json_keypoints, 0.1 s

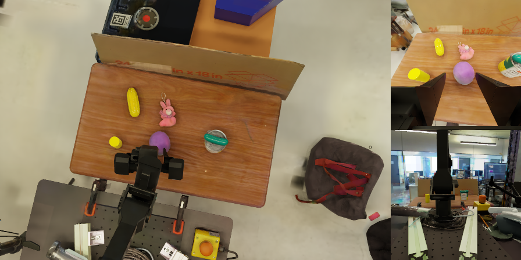R 401 -3 92, 68 11 -72, 14 -99 -1, 60. Camera 321 -144 1379, 13 3 -99, 23 -97 0
{"arm": {"points": [319.3, -15.7, 178.2, 396.0, 36.5, 92.2, 407.0, -42.7, 91.1]}}

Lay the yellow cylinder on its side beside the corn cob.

{"arm": {"points": [319.0, -15.0, 177.8, 395.9, 37.1, 91.9, 406.8, -42.4, 90.9]}}
